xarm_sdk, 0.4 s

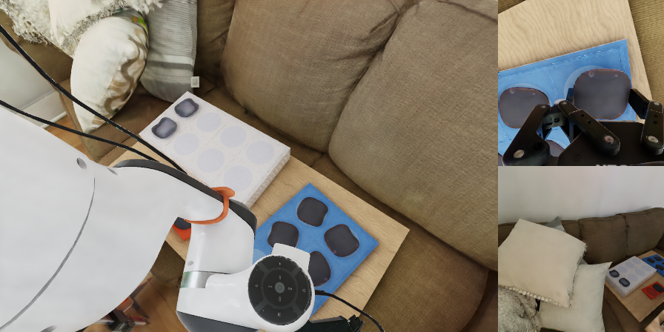R 286 -507 230, -3 -2 -100, -94 35 2, 76. Camera 278 -518 880, 30 42 -86, 70 -71 -11
arm.set_servo_cartesian([285.8, -507.4, 230.4, 178.8, -1.8, -110.2])
arm.set_gripper_position(731)

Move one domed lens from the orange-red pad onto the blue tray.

arm.set_servo_cartesian([298.2, -505.9, 213.2, 180.2, -0.2, -111.5])
arm.set_gripper_position(347)
